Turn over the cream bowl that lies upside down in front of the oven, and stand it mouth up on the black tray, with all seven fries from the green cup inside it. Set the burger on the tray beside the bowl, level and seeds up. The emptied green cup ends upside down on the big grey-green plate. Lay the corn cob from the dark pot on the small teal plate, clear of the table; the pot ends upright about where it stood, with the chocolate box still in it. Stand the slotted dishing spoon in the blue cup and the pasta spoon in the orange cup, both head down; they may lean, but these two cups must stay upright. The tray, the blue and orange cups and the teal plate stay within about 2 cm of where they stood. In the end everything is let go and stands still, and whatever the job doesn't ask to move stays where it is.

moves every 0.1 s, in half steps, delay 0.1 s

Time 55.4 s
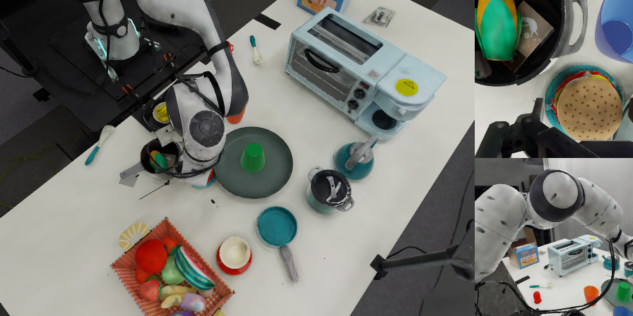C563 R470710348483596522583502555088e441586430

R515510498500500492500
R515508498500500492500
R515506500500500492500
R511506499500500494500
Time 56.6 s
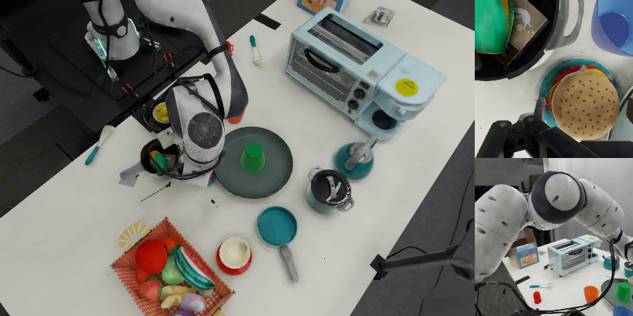C563 R472711347486597522583500555074e440587429

R497494503500500500460
R497492503500500500460
R497492503500500500460
R497476503500500500460
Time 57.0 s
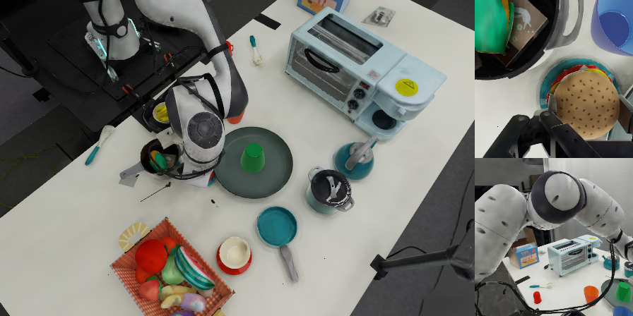C563 R472711347486597522583500555062e440587429

R497460503500500500460
R497440503
R497422505
R492432508
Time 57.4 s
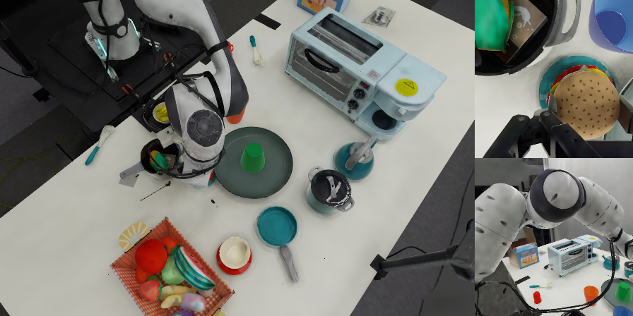C563 R473708347488597521583499555062e440586429

R486448513503500505490
R482466514504500507490
R480480515504500509490
R480484515504500509490
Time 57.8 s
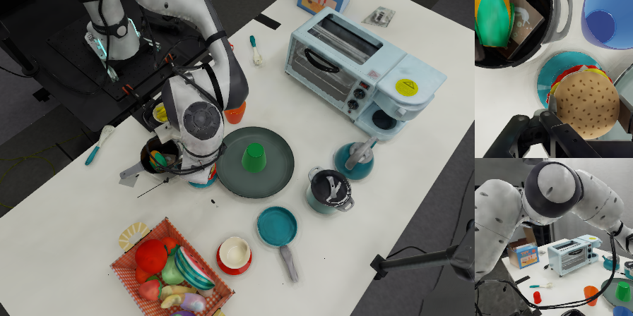C563 R475703346490597520584497555062e438583430

R480484514504498509490
R483484510502500507490
R490486508
R497490505
